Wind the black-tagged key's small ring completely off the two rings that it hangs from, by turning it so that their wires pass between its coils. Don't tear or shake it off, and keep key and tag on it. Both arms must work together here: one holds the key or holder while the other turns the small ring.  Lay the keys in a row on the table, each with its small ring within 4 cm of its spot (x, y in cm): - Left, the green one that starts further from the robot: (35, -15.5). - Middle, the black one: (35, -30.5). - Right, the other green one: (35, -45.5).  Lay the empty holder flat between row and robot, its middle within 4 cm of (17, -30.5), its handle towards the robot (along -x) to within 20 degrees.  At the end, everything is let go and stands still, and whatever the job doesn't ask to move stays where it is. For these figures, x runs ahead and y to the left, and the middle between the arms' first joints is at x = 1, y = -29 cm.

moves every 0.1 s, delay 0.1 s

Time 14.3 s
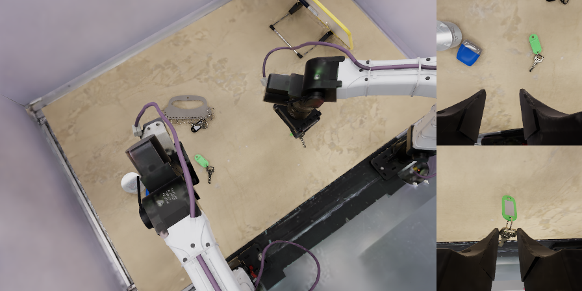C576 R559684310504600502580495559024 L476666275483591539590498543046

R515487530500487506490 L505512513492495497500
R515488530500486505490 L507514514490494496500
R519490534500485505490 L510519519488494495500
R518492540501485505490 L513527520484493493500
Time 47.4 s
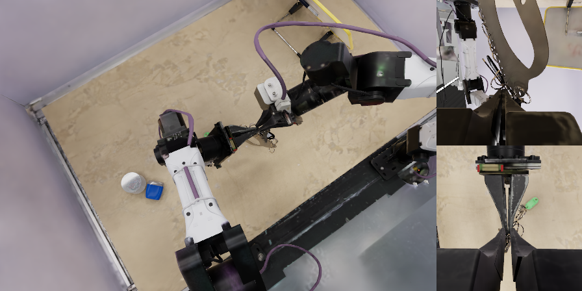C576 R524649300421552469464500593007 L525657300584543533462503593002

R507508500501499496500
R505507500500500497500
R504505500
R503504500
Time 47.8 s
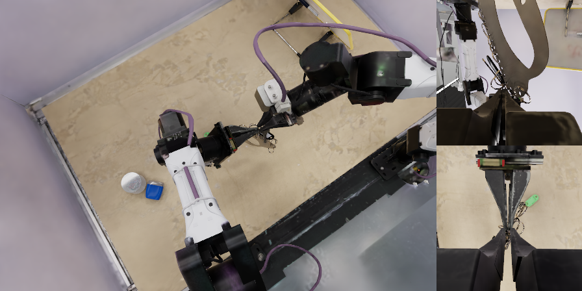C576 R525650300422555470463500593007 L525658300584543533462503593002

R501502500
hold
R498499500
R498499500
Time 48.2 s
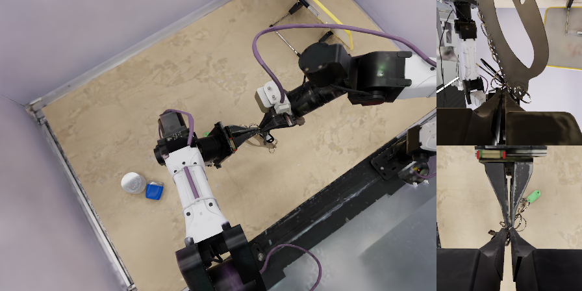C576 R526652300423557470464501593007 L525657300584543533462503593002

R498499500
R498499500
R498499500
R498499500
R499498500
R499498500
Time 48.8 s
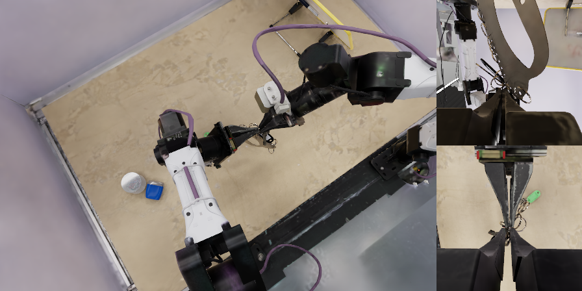C576 R526652300423556470464500593007 L525657300584543533462503593002

R499498500
R499498500
R500498501499500503500
R500499501497500507500
R501499501496500509500
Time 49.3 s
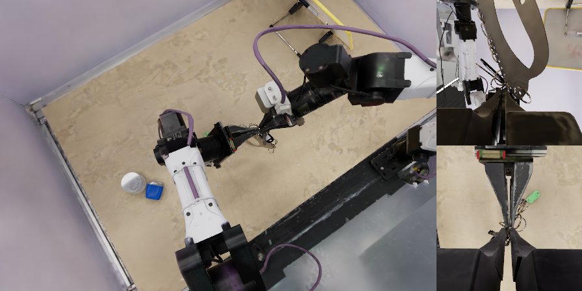C576 R526652300422555470464500593007 L525658300584543533462503593002

R501499499495499510500
R501498500494499510500
R501494500494499511500
R501494500495500508500
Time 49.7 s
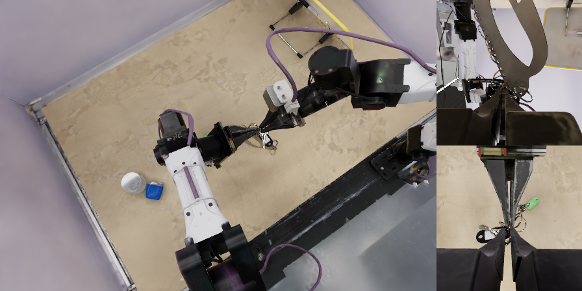C576 R527653300418547468463499593007 L525657300584543533462503593002

R501494500497500504500
R500495500
R501495500
R501495500
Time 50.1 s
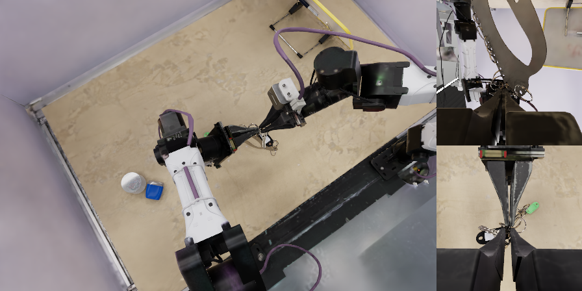C576 R527653300415541467463499593007 L525657300584543533462503593002

R501495500
R500496500
R500496500
R500497500
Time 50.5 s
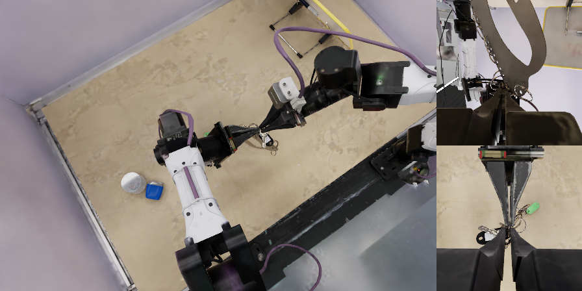C576 R527653301415541466463500593007 L525657300584543533462503593002

R500497500
R500497500
R500497500
R500497500
R500497500
R500497500
R500498500
R500498500
R500498500
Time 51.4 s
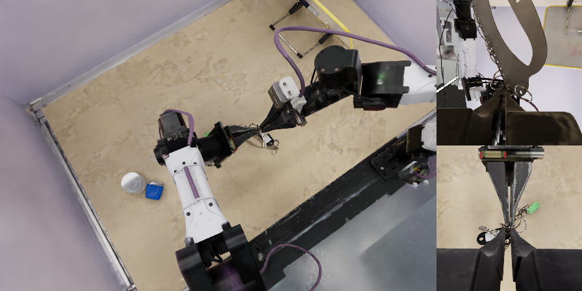C576 R527652300415541466463501593007 L525657300584542533462503593002

hold
hold
hold
hold
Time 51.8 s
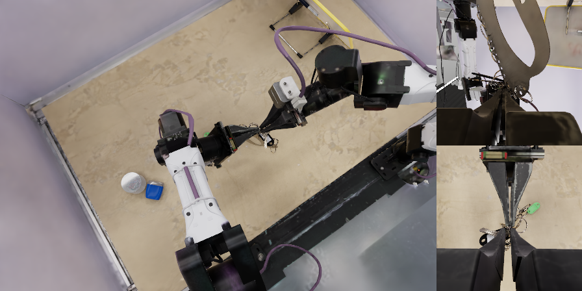C576 R527652300415541466463501593007 L525657300584542533462503593002

hold
hold
hold
hold
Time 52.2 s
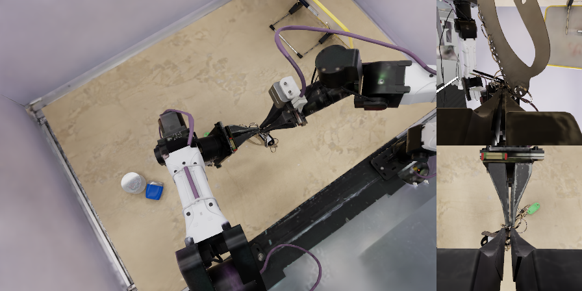C576 R527652300415541466463500593007 L525657300584542533462503593002

R500500501499500503500
R500499502498500506500
R501499502497500509500
R502503502496500509500
R503506501495500509500
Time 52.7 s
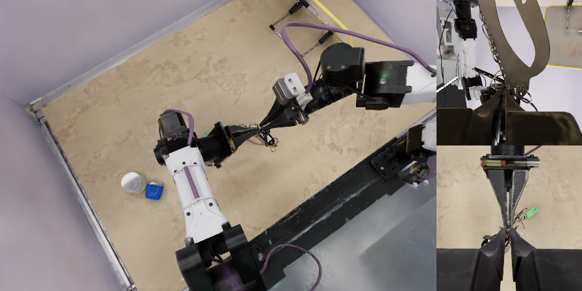C576 R527650301413537466463499593007 L525657300584542533462503593002

R502506501495500509500
R501505501496500507500
R501503500498500505500
R500503500499500503500
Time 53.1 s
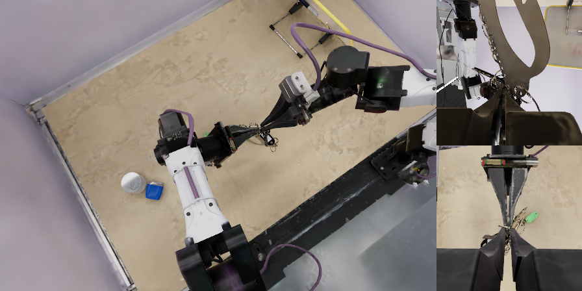C576 R527650301411528464463500593007 L525657300584542533462503593002

R501506501
R502509501
R503510501
R502508501
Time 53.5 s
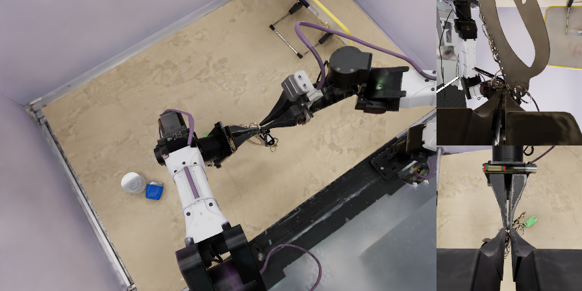C576 R527649301410524464463499593007 L525657300584543533462502593002

R502508501
R502507500
R502507500
R502506500
R502506500
R502506500
R502506500
R502507500
R502507500
R502506500
R502506500
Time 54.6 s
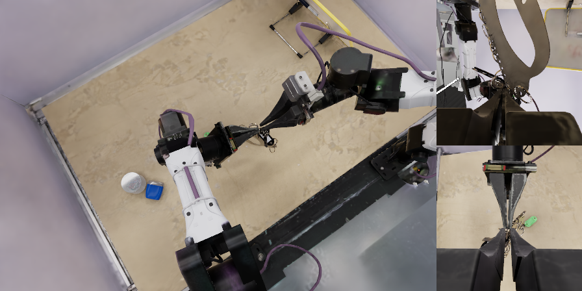C576 R527650301410524464463499593007 L525658300584544533463503593002

R501505500
R501505500
R501505500
R501505500
R501505500
R501505500
R501505500
R501505499
R501504499
R501504499
R501503499
R501503499
R501503499
R501503499
R501503499
R501503499
R501503499
R501503500
R501503500
R500503500
R501505500
R502507500
R502507500
R502507500
R501507500
R501507500
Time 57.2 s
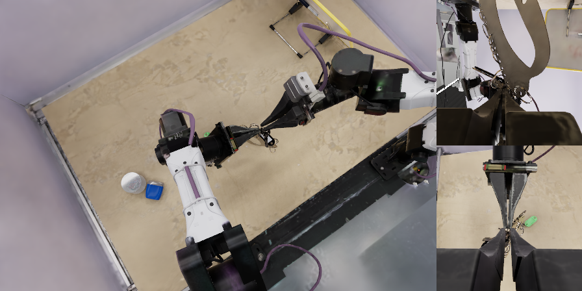C576 R527650301410523464463499593007 L526658300584544532463503593002

R501507500
R501507500
R501507500
R501506500
R501507500
R501506500
R501506500
R501506500
R501507500
R502504501
R503503501
R503503501
R503503501
R503503501
R503503501
R503503501
R503503501
R503503501
R503503501
R503503501
R503503501
R502503501
R502503501
R502503501
R504503502
R506502503
R506502502
R506503502
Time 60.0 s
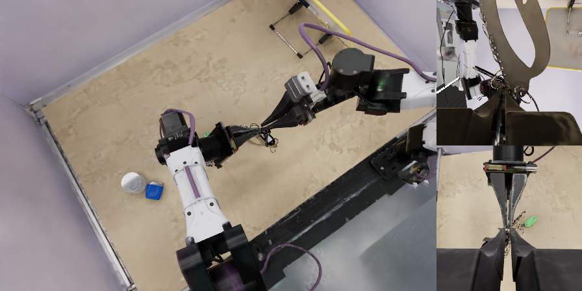C576 R528651301410524464463499593007 L526657300585542532463503593002

R502498503 L499504500
R499492503 L499504500
R492478502503500509500 L500508499499501505499
R483462505505500516500 L499512499498501507499
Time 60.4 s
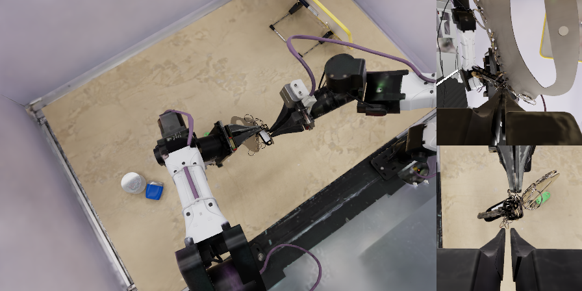C576 R534661300414536463464509593007 L526654300587537534462503593002

R481458505505500518500 L499513499497501507499
R481458506505500518500 L499512499497501507499
R482459505505500517500 L499512499497501507499
R485464505505500515500 L499511499497500506499
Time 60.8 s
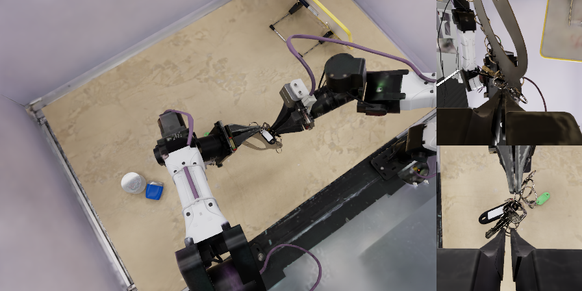C576 R534660301414536463464509593007 L526654300587537534463502593002

R489473503504500512500 L499510499497500505499
R491477503503500511500 L500509499498500503499
R491477502503500511500 L500507499
R492479502503499510500 L501504499
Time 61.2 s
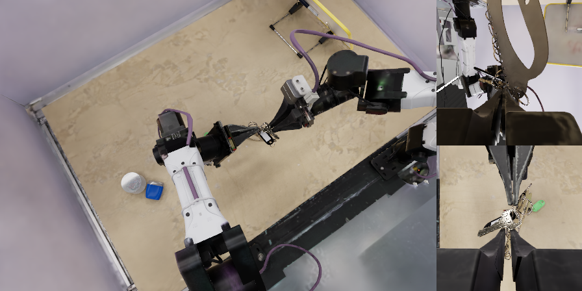C576 R532657301412532464464506593007 L525656300584542534462501593002

R497490500501499505500 L502502499
L502501500
R503508498
R503509498499499496500
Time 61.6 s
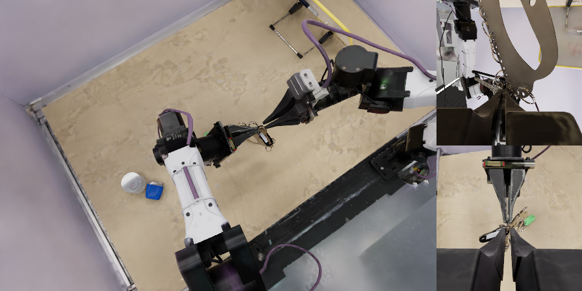C576 R529649302409523465464499593007 L525657300584543533463502593002

R503510498499499496500
R503510498499500496500
R503509498499500496500
R503509499499500497500
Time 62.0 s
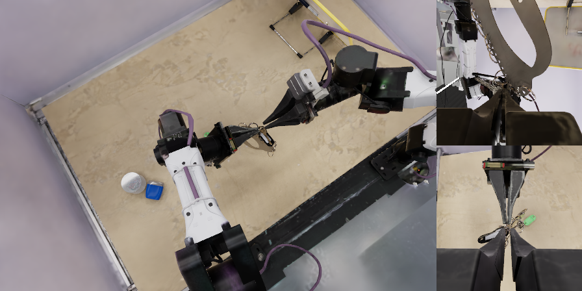C576 R529649302409523465464499593007 L525657300584543533463502593002

R502508499499500497500
R502506499
R502506499
R501504499
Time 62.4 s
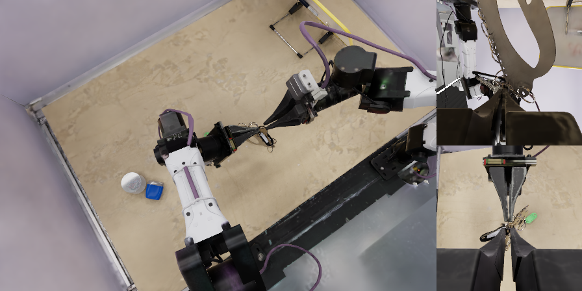C576 R529650302410525465464500593007 L525657300584543533463501593002

R501504499
R501503500
R501503500
R500503500
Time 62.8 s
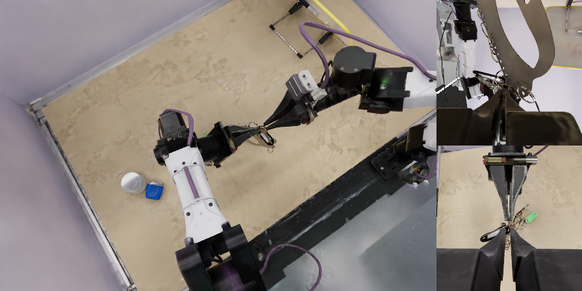C576 R529651302410525465464500593007 L525657300584543533463502593002

R500502500
hold
hold
hold
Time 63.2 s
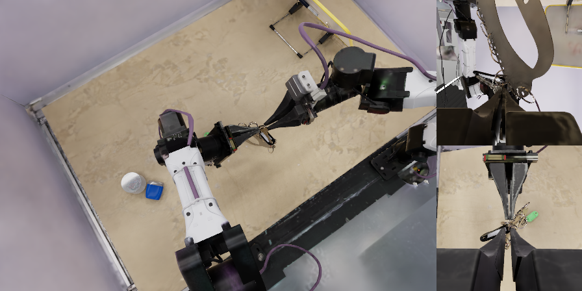C576 R530651302410526465464501593007 L525657300584542533463502593002

hold
R503499502
R507498503
R509496503501500498500 L500500499499500502499
R510492504502500497500 L500500499498500503499
R508485503503499495500 L500500499498500505499
R505480502504499495500 L499500499497500507499
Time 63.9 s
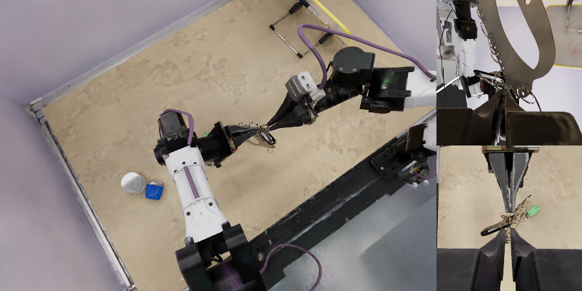C576 R532653302411530465464503593007 L525657300584542533463502593002

R502475503505499496500 L498500499496500509499
R501479503504500498500 L498499500495500514499
R502485502504500499500 L497497500495500518499
R501488502503501500500 L497496500493500523499
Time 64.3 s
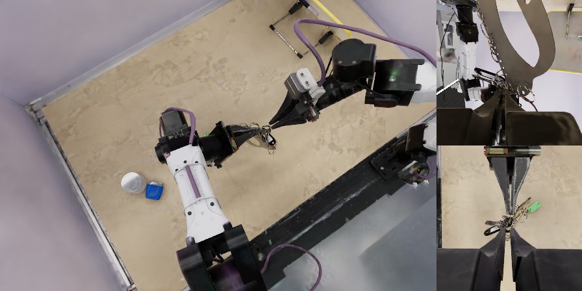C576 R532650302413535464463503593007 L526658300583545531463504593002

R499486503503501502500 L496495498492499526499
R497483504503501504500 L494494497491499529499
R497481505503501504500 L493494496490499531499
R497482504503501504500 L491496495489498532499
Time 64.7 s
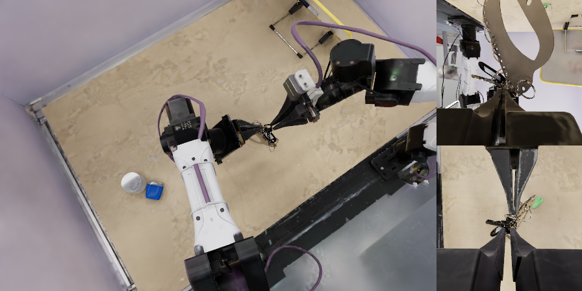C576 R533651302415538464463504593007 L527657301573563526464503593002

R498487502502501503500 L490498494489498532499
R500494501 L489499493491497525499
L487500493494497518499
R500503501 L486500494497497512499
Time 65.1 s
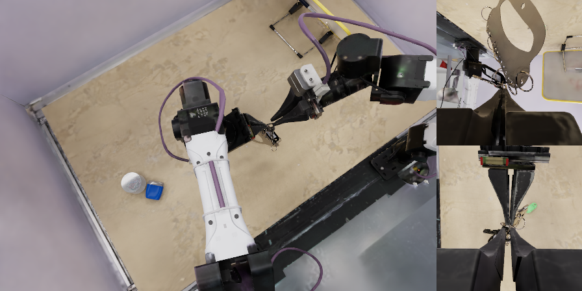C576 R533647303413535466464500593007 L528656301558579518465504594002

R500502500 L488499496499497510499
R500502499 L489496498500498508499
R500502499 L490496498501498508499
L491494499502499507499
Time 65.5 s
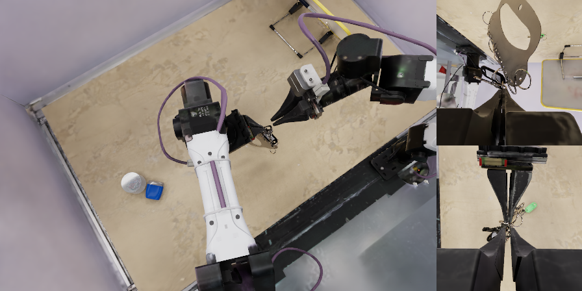C576 R533647303413536466464501593007 L527657300554583516464506593002

L494495499502499505499
L497496500502500503499
L498499500
hold
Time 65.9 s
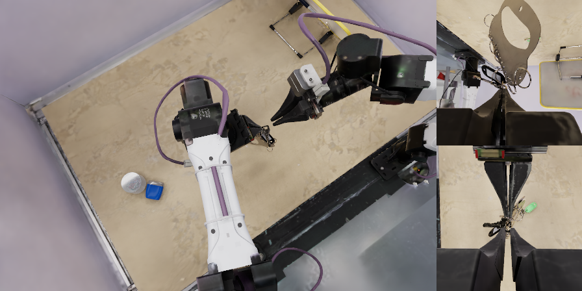C576 R533647303413536466464501593007 L525656300550585518463502593002

hold
hold
hold
hold
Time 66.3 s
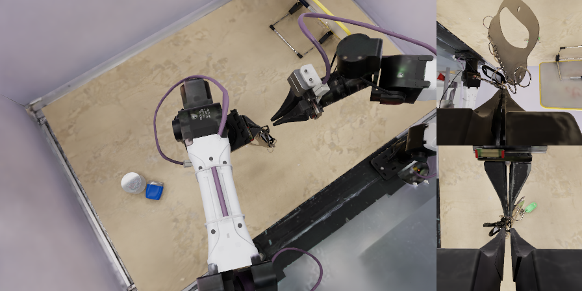C576 R533647303413536466464500593007 L525656299549585518463502593002

hold
R496503499499500503500
R492505498498500506500
R491507497497500507500
R491510496496500506500
R491508496496499506500
R492507495496499505500
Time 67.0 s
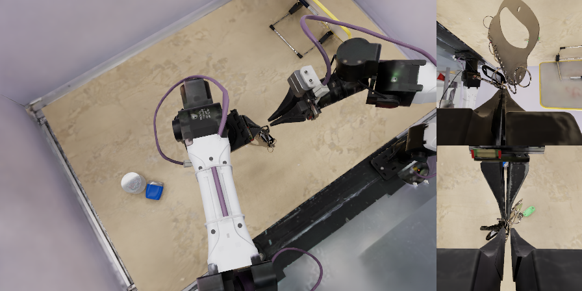C576 R531648303411531467465499594007 L525656299549585518463502593002

R494507494497499504500 L501500501500500498499
R496506494497498503500 L501500501501500497499
R497506494498498502500 L501501501502500494499
R498507493498498501500 L501502500503500491499
